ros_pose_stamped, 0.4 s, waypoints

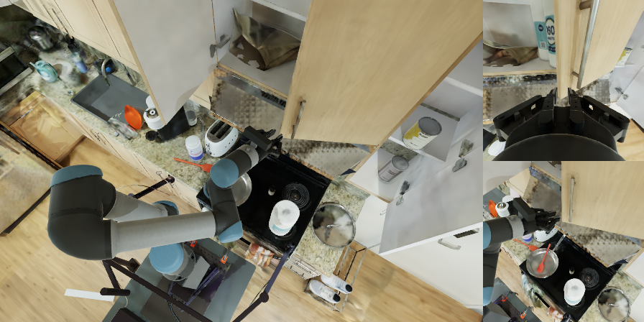R 519 -158 1027, 91 -18 -37, -20 -98 0, 24. Camera 11 -308 1825, 40 23 -89, 49 -87 0
pose: {position: {x: 0.5186, y: -0.1578, z: 1.0269}, orientation: {x: 0.824, y: -0.082, z: 0.557, w: 0.057}}
gripper: {position: 0.0237}

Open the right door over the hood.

pose: {position: {x: 0.5329, y: -0.1292, z: 1.0313}, orientation: {x: 0.818, y: -0.131, z: 0.553, w: 0.090}}
gripper: {position: 0.0236}
